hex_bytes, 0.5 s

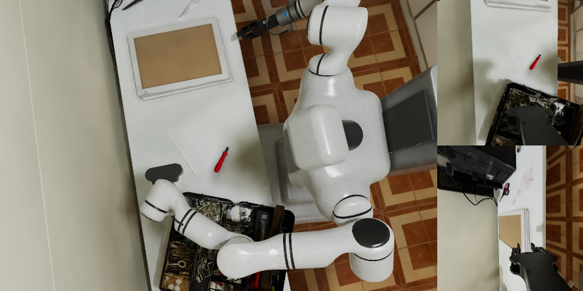R 86 1211 580, -83 53 -18, 52 85 11, 37. L -85 1153 -8, 15 99 -3, 98 -14 17, 28. Camera 1301, 0 99 15, 100 0 0

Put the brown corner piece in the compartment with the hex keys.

8008008008008008006658017FE82A800800800BA9
